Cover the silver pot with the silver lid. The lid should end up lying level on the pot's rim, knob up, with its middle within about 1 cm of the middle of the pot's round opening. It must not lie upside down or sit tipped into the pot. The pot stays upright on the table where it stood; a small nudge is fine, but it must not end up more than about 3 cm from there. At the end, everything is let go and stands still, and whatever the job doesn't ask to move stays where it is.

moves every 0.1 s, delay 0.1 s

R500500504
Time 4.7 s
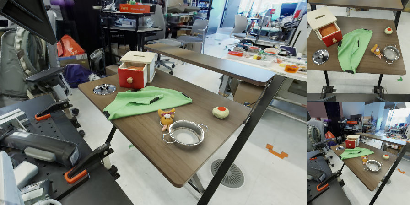C533 R449517328554569548567498426072

R499501508500499500500
R499504519500497501494
R499507529499495501494
R500515543499494502490
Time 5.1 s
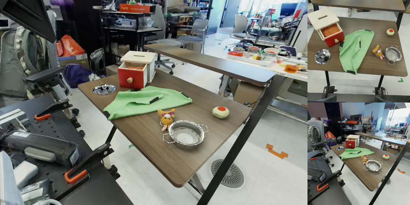C533 R449516329554569549569498427071

R500525550498494503500
R500535557497494503490
R501541562497493502492
R502547567498493501489
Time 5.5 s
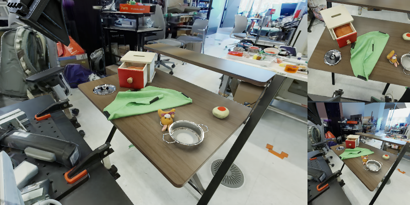C533 R446523346545571554577499437053

R503552570499493500500
R503556571500493500488
R503559571500492500495
R503559567501493500495
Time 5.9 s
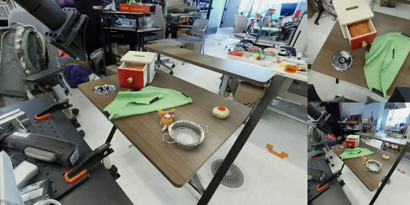C533 R445540367537574556584499446039

R502558563501493500500
R501552553501493500500
R500548546501493500500
R500536534501495500500
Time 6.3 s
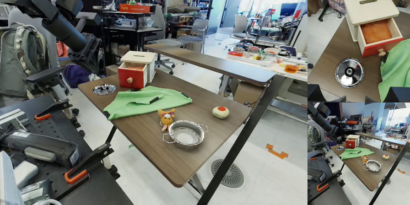C533 R445557385532575558588499452035

R499529525501495500500
R497521515500496501500
R497516509499496501500
R496515505499497501500
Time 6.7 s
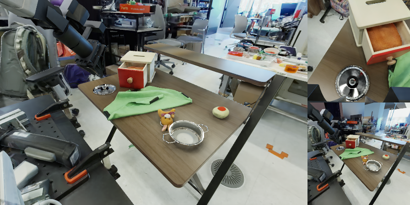C533 R446562392532573560588499453035

R495517503498497501500
R495518501497497502500
R494519500497497502500
R495518499497497502500
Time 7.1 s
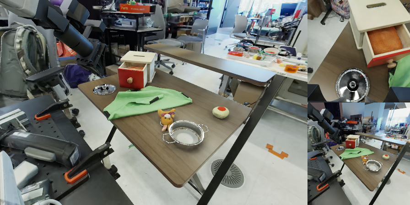C533 R446562393532573561589499454035

R496512499498498501500
R498505500
R499502500
hold
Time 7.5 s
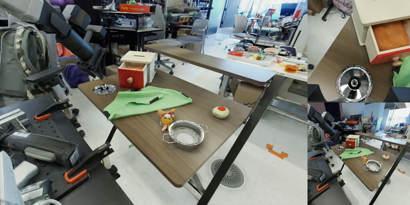C533 R445566393530574560590500456035

hold
R500502498
R500502498
R500502498
R500502498
R499502498
R499502498
R500502498
R501507504
R503511509
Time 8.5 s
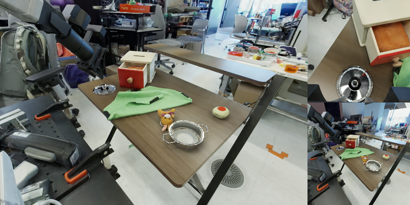C533 R445566393530574560590500456035

R506516517500499500500
R509513526503499499500
R509505528505499498500
R508500527506499498500
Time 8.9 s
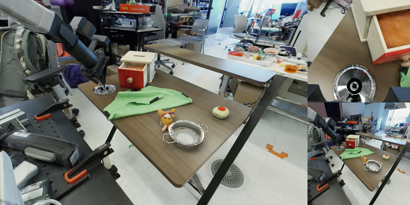C533 R446575396528577558590500456035

R505501520504499498500
R503506513502499499500
R501511507500499500500
R501513504499500501500
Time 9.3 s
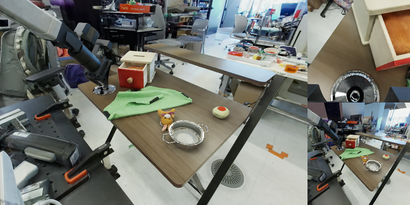C533 R447579399528576558590500457035

R501512503499500501500
R500515501497500501500
R499515498497500502500
R498515496496500502500
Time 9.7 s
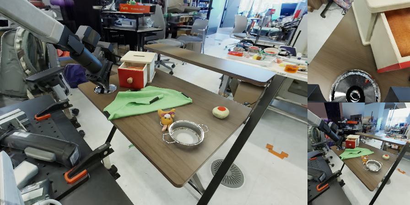C533 R448581400528575559590500457035

R497515494495500502464
R497515493495500502464
R497515493495500502477
R498515492495500502485
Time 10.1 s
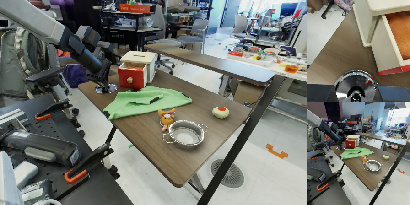C533 R448581401528575560590500457016

R498515492495500502485
R497515491494500502485
R498505492496501501490
R499495494499501500490
